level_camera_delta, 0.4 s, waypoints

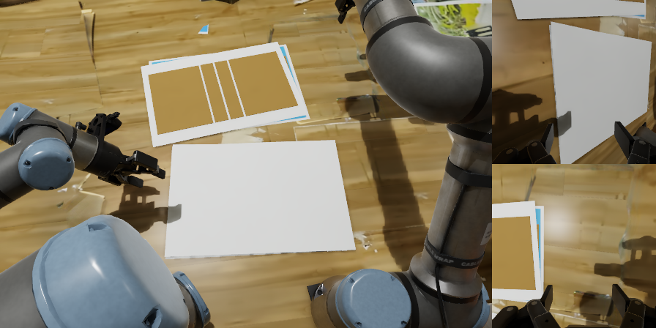R 312 650 798, -12 99 -3, 97 13 22, 80. L -221 739 336, 60 80 1, 80 -60 1, 80. Camera 852, 1 89 46, 100 -1 0

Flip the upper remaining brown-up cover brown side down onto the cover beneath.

L442524639489492529501
